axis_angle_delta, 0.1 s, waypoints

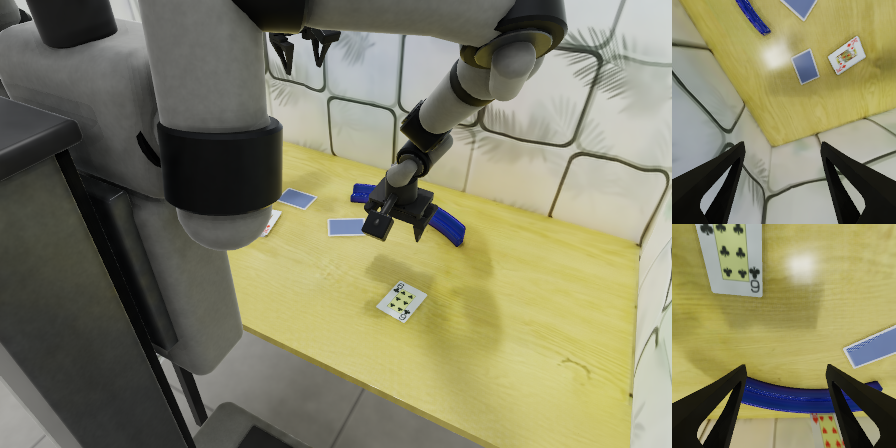R 385 -172 90, 14 -2 -99, 7 100 0, 75. L 555 140 303, 1 0 -100, -91 43 -1, 75. Camera -262 -383 644, 68 37 -63, 48 -88 0

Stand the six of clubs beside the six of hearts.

right position: -5.5 -3.9 -1.4; rotation: 0.12 0.98 -0.15 28.3; gripper: 7.6
left position: 0.0 0.0 0.0; rotation: -0.15 0.99 0.07 0.6; gripper: 7.5
